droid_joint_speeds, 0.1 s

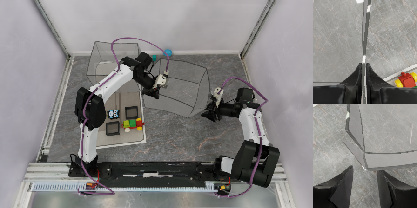R joints -15 73 48 -46 -61 -67, 263 -233 140, 37 81 -46, 91 -42 -2, 38. L joints -31 120 110 -65 45 68, 335 -8 145, -21 -70 -68, -96 27 2, 4. Camera -167 -24 966, 49 2 -87, 3 -100 -1

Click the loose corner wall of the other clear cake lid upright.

[0.13, -0.07, -0.06, 0.32, 0.10, 0.44, 0.55, 0.00, 0.00, 0.00, 0.00, 0.00, 0.00, 1.00]
